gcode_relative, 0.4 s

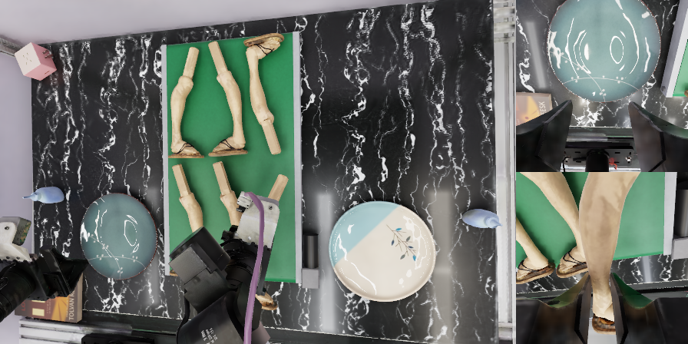R 282 -61 144, 15 7 -99, -24 -96 -11, 20. L 275 297 180, 39 1 -92, 2 -100 0, 62. Camera 453 -198 705, -1 20 -98, -1 -98 -20

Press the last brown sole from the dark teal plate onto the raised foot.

T1 G91 G1 X-8.7 Y-7.1 Z-14.5 A-5.3 B-3.4 C4.5 S0.0
T2 G91 G1 X-0.3 Y0.5 Z-0.1 A0.1 B0.1 C-0.2 S62.2
